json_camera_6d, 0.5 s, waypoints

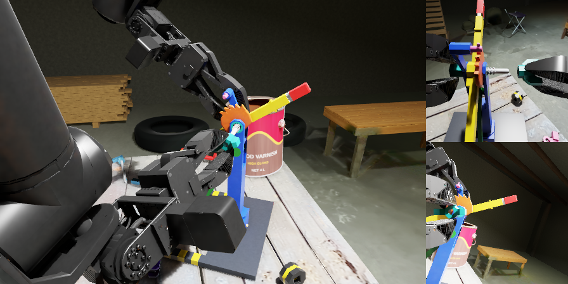R 21 4 509, 52 -43 74, 33 90 30, 20. L 54 -53 617, 70 71 -2, -61 61 50, 21. Camera 467, 0 -91 -41
{"right": {"position": [0.021, 0.004, 0.509], "rotation": [0.790, -0.087, -0.607, 0.326, 0.898, 0.296], "gripper": 0.020}, "left": {"position": [0.054, -0.053, 0.617], "rotation": [-0.369, 0.338, -0.866, -0.610, 0.615, 0.500], "gripper": 0.021}}

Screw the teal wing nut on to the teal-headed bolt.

{"right": {"position": [0.024, -0.003, 0.520], "rotation": [0.787, -0.082, -0.611, 0.320, 0.901, 0.292], "gripper": 0.000}, "left": {"position": [0.054, -0.053, 0.617], "rotation": [-0.369, 0.338, -0.866, -0.611, 0.614, 0.500], "gripper": 0.000}}
